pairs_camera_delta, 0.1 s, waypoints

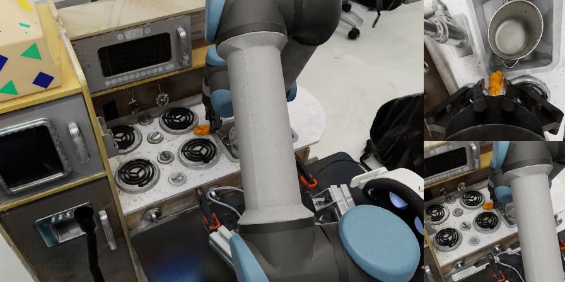R -3 -59 1291, -9 58 81, 23 80 -55, 48. Camera 923, 0 -70 -71

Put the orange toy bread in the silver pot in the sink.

position x=+2 y=+6 z=+2 rotation rx=-1.2 ry=+3.3 rz=+2.2 grip=-1
